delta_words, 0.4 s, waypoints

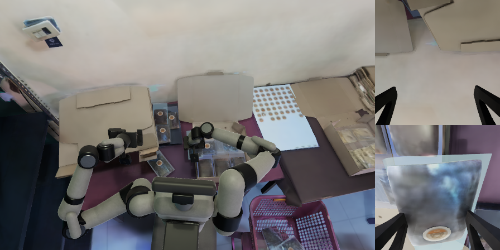R 51 1134 543, 14 98 14, -99 15 -4, 65. L -237 848 479, 8 61 79, -100 4 7, 89. Camera 1263, 1 86 52, 100 -1 0

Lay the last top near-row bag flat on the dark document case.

R left 41 down 3 away 20 ccw 1 tipleft 1 close 3 L open 1
